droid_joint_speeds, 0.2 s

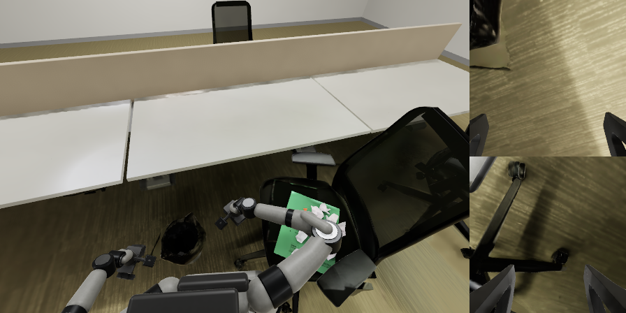R joints -89 57 -83 -128 1 21 -69, 341 -72 515, 5 5 -100, 76 64 7, 54. L joints -88 118 -102 -126 -14 -10 -63, 174 379 460, 0 -1 -100, -98 17 0, 89. Camera -117 -48 1466, 68 -4 -73, -6 -100 0

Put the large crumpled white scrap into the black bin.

[-0.14, 0.46, 0.00, -0.04, 0.02, -0.38, -0.20, 0.40, 0.00, 0.00, 0.00, 0.00, 0.00, 0.00, 0.00, 0.01]
